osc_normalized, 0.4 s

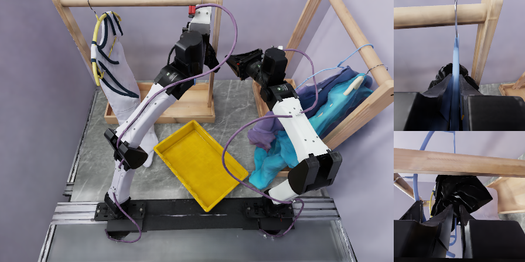R 451 -129 421, 89 43 -14, -5 -23 -97, 12. L 472 -16 506, 99 -12 9, -12 -99 -1, 11. Camera -176 7 952, 52 -2 -86, -2 -100 1

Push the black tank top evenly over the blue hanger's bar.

[0.094, 0.052, -0.116, 0.002, 0.004, -0.006, 0.73, -0.001, -0.003, 0.001, 0.000, -0.001, -0.005, 1.00]
